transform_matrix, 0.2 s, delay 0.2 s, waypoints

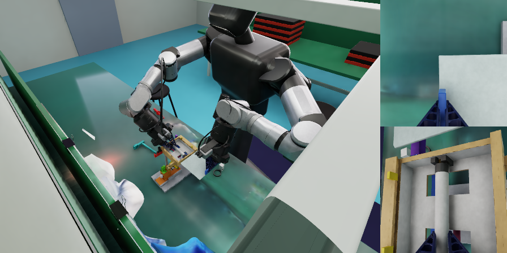R 360 0 154, -49 45 -75, 87 20 -45, 13. L 313 209 182, 42 9 -90, 23 -97 1, 7. Camera 644 618 871, -39 -65 -65, -86 51 0
right matrix: 0.053 0.872 -0.487 0.360 0.870 0.198 0.451 0.000 0.490 -0.448 -0.748 0.154; gripper: 0.013
left matrix: 0.879 0.226 0.419 0.313 0.207 -0.974 0.092 0.209 0.429 0.006 -0.903 0.182; gripper: 0.007

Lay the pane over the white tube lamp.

right matrix: -0.011 0.921 -0.390 0.360 0.859 0.208 0.468 0.000 0.512 -0.330 -0.793 0.155; gripper: 0.000
left matrix: 0.880 0.225 0.419 0.313 0.206 -0.974 0.091 0.209 0.428 0.006 -0.904 0.183; gripper: 0.000
